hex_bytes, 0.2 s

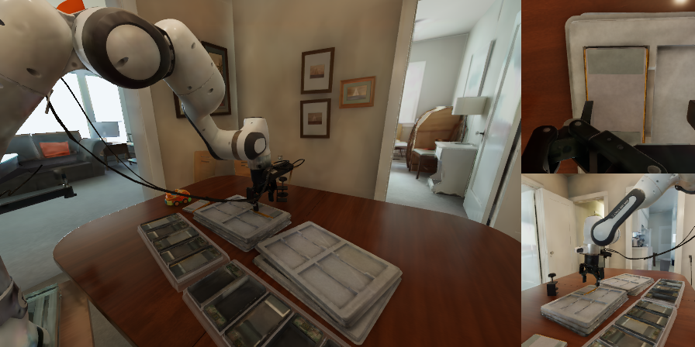R 9 366 766, 9 99 6, -67 11 -74, 88. Camera 438, 0 29 96, 100 2 0

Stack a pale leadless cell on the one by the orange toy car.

80D7E186F7EA7FE818015
